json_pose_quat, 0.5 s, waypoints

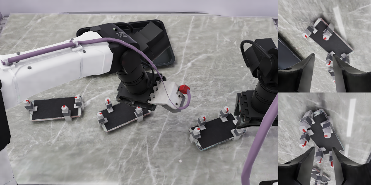R 218 -270 101, 5 -16 -99, -99 9 -6, 36. L 267 10 131, 11 -28 -95, -91 36 -21, 36. Camera -116 2 711, 57 0 -82, 0 -100 0
{"right": {"position": [0.218, -0.270, 0.101], "rotation": [0.035, 0.670, -0.738, 0.074], "gripper": 0.036}, "left": {"position": [0.267, 0.010, 0.131], "rotation": [0.033, 0.546, -0.824, 0.148], "gripper": 0.036}}

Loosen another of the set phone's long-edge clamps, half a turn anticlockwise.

{"right": {"position": [0.218, -0.211, 0.147], "rotation": [-0.071, 0.870, -0.433, 0.226]}, "left": {"position": [0.291, 0.071, 0.116], "rotation": [0.062, 0.389, -0.918, 0.048]}}
